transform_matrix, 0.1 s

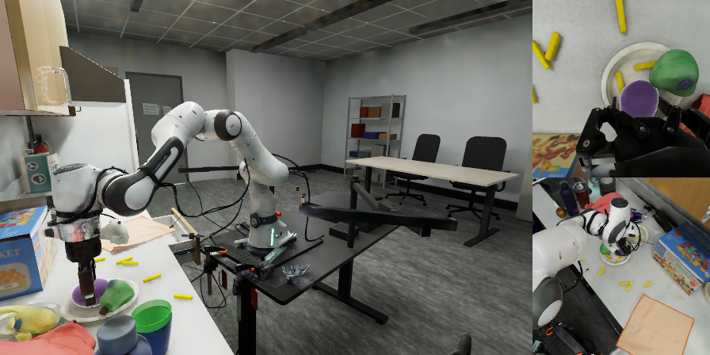R 699 74 158, -1 0 -100, 22 98 0, 88. Camera 811 850 612, -68 -70 -21, -71 70 0
matrix: -0.976 0.219 -0.006 0.699 0.219 0.976 0.001 0.074 0.006 0.000 -1.000 0.158; gripper: 0.088

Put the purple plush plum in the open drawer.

matrix: -0.976 0.218 -0.004 0.699 0.218 0.976 0.001 0.074 0.004 0.000 -1.000 0.158; gripper: 0.048
